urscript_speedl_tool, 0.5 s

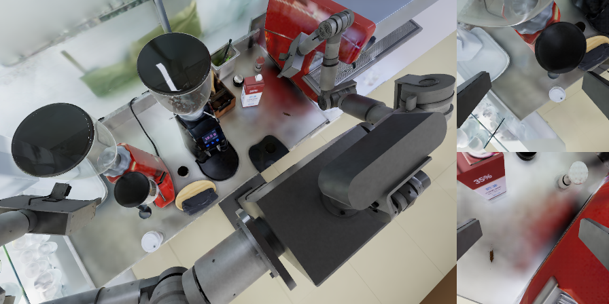R 271 776 634, -20 94 27, 29 -20 93, 80. L -380 517 9, -13 96 25, 98 15 -10, 80. Camera 1038, 1 97 26, 100 -1 0

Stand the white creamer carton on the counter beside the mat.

speedl(in_tool([0.117, -0.025, 0.037, 0.15, -0.21, -0.19]), a=5) # right
rq_move(0) # right
speedl(in_tool([0.000, 0.000, 0.000, 0.00, 0.00, 0.00]), a=5) # left
rq_move(0) # left
